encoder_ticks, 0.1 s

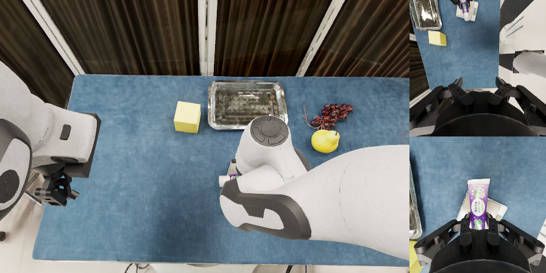R joints 2 12 17 -149 -10 161 64, 408 -101 39, 0 0 -100, -99 -14 0, 37. L joints -1 -41 1 -152 0 112 46, 333 250 312, 1 -1 -100, -100 2 -1, 85. Camera 183 8 842, 40 1 -92, 4 -100 1
2066,2186,2239,349,1930,3874,2782,37,2036,1584,2058,315,2053,3322,2567,85

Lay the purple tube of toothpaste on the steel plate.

2067,2187,2238,351,1930,3873,2781,6,2036,1584,2058,315,2053,3322,2567,85
